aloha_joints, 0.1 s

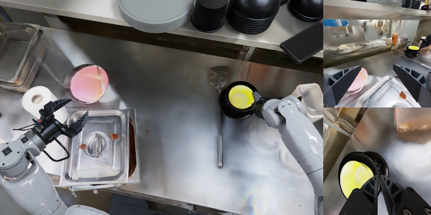R joints -19 -39 10 -82 154 6 -60, 575 -240 147, 45 8 -89, -66 -64 -39, 3. L joints 100 -73 -151 -118 -1 38 -83, 358 415 299, 89 -35 -29, -38 -92 -4, 90. Camera 87 45 1081, 40 9 -91, 22 -97 0
[1.751, -1.271, -2.643, -2.066, -0.023, 0.669, -1.442, 1.00, -0.327, -0.685, 0.179, -1.425, 2.690, 0.103, -1.041, 0.03]

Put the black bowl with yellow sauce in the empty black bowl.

[1.751, -1.271, -2.643, -2.066, -0.023, 0.669, -1.442, 1.00, -0.335, -0.692, 0.186, -1.422, 2.686, 0.094, -1.037, 0.00]
